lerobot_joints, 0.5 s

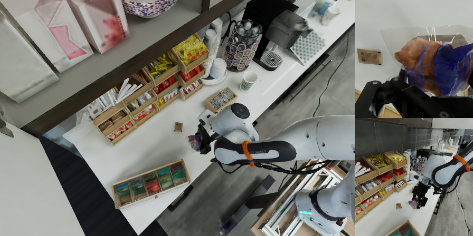R joints 31 13 -8 -129 31 159 -55, 559 241 136, 21 27 -94, -78 63 0, 81. Camera 390 517 1037, 33 -29 -90, -65 -76 0
{"j1.pos": 30.7, "j2.pos": 13.4, "j3.pos": -8.0, "j4.pos": -129.4, "j5.pos": 30.5, "j6.pos": 158.8, "j7.pos": -55.4, "grip.pos": 92}

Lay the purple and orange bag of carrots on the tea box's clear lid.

{"j1.pos": 41.7, "j2.pos": 21.6, "j3.pos": -5.0, "j4.pos": -115.2, "j5.pos": 19.7, "j6.pos": 154.8, "j7.pos": -37.4, "grip.pos": 92}
